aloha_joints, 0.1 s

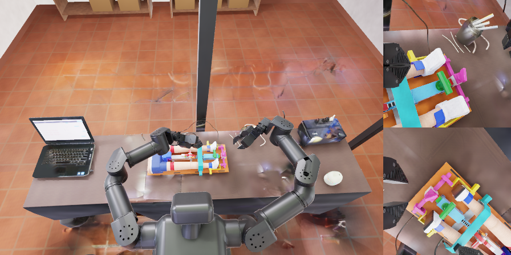R joints -123 -63 131 -80 -24 -33 72, 497 -307 210, 6 30 -95, 72 65 25, 31. L joints -88 29 -93 -87 31 21 -40, 540 -81 148, 21 -62 -75, -88 22 -43, 0. Camera -82 -1 1339, 53 -2 -84, -4 -100 0
[-1.543, 0.514, -1.628, -1.521, 0.539, 0.369, -0.703, 0.00, -2.151, -1.092, 2.290, -1.399, -0.411, -0.579, 1.255, 0.29]

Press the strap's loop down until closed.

[-1.529, 0.507, -1.634, -1.498, 0.530, 0.351, -0.698, 0.00, -2.151, -1.092, 2.290, -1.399, -0.411, -0.579, 1.255, 0.28]
